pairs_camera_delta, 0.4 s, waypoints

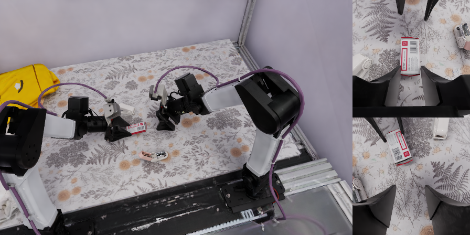R -63 14 900, -83 27 49, 10 -79 61, 55. L -181 42 896, 90 -1 44, 27 80 -53, 37. Camera 795, 0 -58 -81

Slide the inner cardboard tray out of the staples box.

R: position x=-12 y=+13 z=+5 rotation rx=+0.3 ry=-9.6 rz=-11.4 grip=-6 | L: position x=-2 y=+18 z=+10 rotation rx=-3.3 ry=-0.1 rz=-0.1 grip=-3
